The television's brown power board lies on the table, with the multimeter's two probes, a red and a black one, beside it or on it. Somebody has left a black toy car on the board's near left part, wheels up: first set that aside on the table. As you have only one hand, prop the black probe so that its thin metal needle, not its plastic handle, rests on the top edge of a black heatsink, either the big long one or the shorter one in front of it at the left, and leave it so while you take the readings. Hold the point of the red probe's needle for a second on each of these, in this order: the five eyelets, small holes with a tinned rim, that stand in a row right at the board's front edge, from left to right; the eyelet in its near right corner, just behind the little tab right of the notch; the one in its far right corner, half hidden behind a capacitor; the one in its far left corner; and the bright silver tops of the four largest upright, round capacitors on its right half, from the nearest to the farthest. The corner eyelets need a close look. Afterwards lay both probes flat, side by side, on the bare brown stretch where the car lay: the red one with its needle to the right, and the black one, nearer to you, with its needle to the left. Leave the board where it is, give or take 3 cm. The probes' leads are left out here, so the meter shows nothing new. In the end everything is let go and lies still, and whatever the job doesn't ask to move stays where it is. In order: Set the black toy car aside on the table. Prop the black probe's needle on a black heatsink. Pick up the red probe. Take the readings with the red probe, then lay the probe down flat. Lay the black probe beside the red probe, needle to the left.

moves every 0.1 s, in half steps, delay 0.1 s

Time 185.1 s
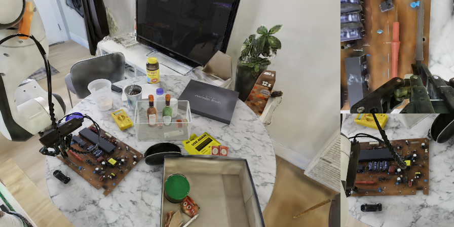C543 R390686372510599490441497419010e411520339

R482504531507502504491
R485502529510500502491
R485500529510500502491
R484500525507500504491
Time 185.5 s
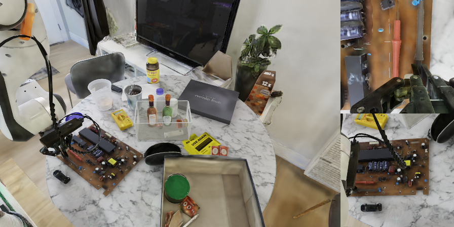C543 R390686374510599491441498419010e411521340

R488500518505502503491
R494502509
hold
hold
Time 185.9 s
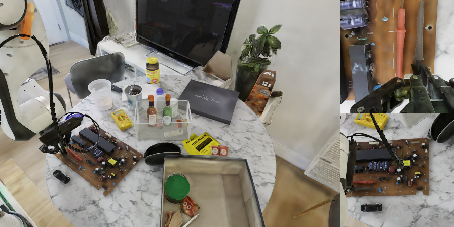C543 R388686376508599493441500420010e411521340

hold
hold
hold
hold
R500498500500500500514
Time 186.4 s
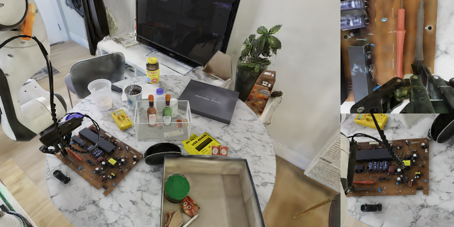C543 R388687376508599493440500420010e411521341

R500498500500500500509
R500498500500500500508
hold
hold
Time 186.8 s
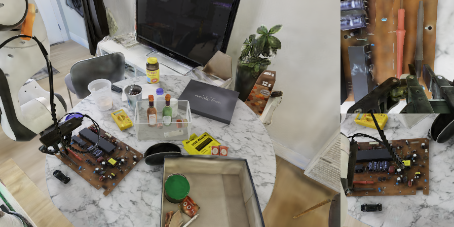C543 R388687376508599493440500420018e411521341

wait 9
R500472500
R500446500
R503408497
R509376488
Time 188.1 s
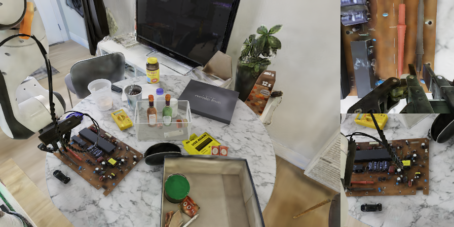C543 R386684378506600494439499421018e410519338

R515366479498496493540
R524366471497494489540
R527384463497494487540
R528402461497492487540
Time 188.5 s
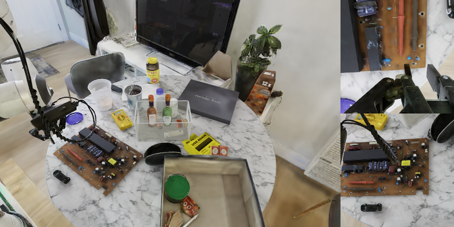C543 R384666381502600495438497421034e401508324

R529436464497492487540
R530462470497494487537
R525482475496496491528
R517494481495496495519
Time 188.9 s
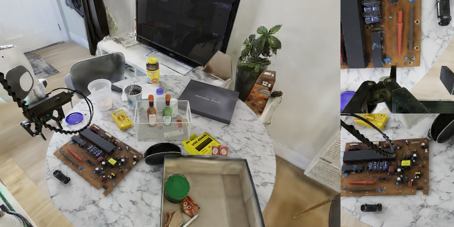C543 R386657378507600495439500420070e385500313

R510498486496496499510
R507498489
R504498491
R501498494
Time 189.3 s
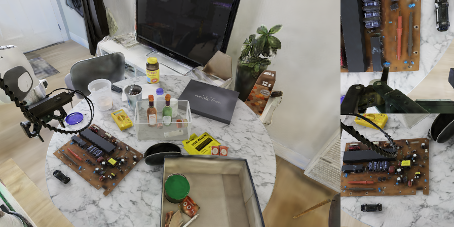C543 R388657377507600494440500420085e383500311

hold
hold
hold
hold
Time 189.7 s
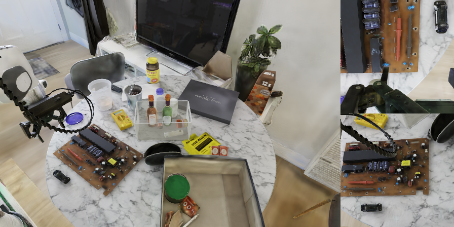C543 R388656376508599494441500419085e382500311

hold
hold
hold
hold
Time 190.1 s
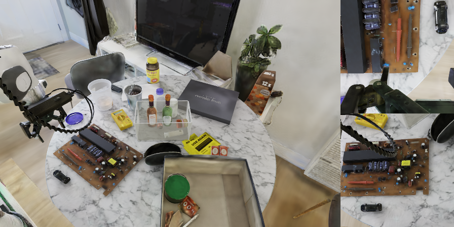C543 R388656376508599494441500419085e382500311

hold
hold
hold
hold
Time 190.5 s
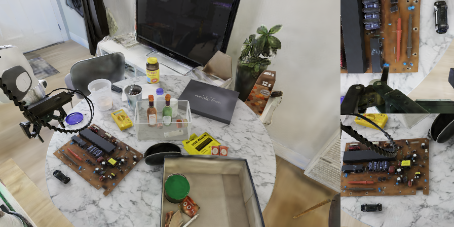C543 R388656376508599494441500419085e382500311

hold
hold
hold
hold
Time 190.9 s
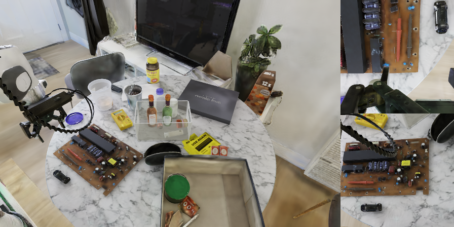C543 R388656376508599494441500419085e382500311

done
